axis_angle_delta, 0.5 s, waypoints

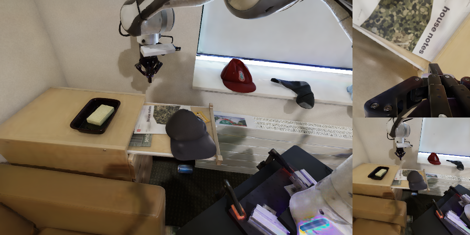R 745 101 131, -3 2 -100, 7 100 1, 2. Camera 76 408 525, 62 -44 -65, -54 -84 6

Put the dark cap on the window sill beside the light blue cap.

position: -19.3 -1.1 -1.0; rotation: 0.96 -0.05 -0.28 9.0; gripper: 0.2
